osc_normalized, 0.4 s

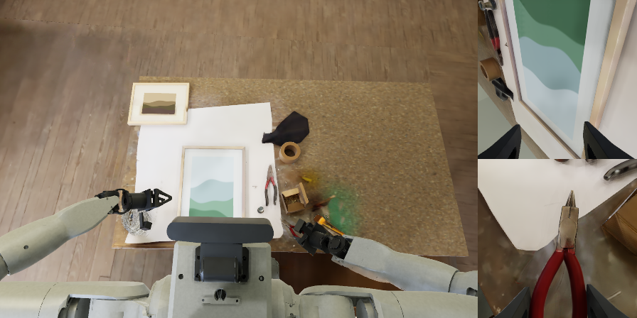R 245 -254 60, 33 52 -79, 86 -52 2, 40. L 341 249 128, 22 -73 -65, -2 66 -75, 46. Camera 75 -28 1284, 35 1 -94, 4 -100 0

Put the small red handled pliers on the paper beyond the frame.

[0.287, 0.252, 0.236, -0.016, 0.008, 0.068, 1.00, 0.000, 0.000, 0.000, 0.000, 0.000, 0.000, -0.04]
